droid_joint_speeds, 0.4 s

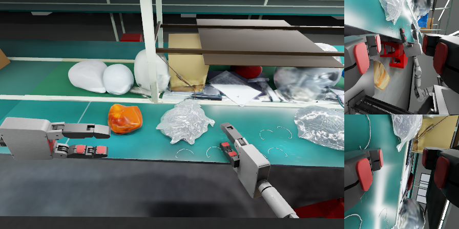R joints 72 -111 77 100 -12 -14 73, 629 -260 71, 94 18 -30, 28 13 95, 106. L joints -94 -48 82 -96 -111 86 -16, 494 261 208, 19 -93 -33, 1 -33 94, 106. Torso joints 540. Base. Head 0 46. Camera 137 1 741, 69 0 -72, 1 -100 0

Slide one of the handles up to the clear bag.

[-0.02, -0.05, -0.01, -0.01, -0.04, 0.01, -0.02, 0.00, 0.00, 0.00, 0.00, 0.00, 0.00, 0.00, 0.00, 0.00, 0.000, 0.000, 0.000, 0.000, 0.00, 0.00]
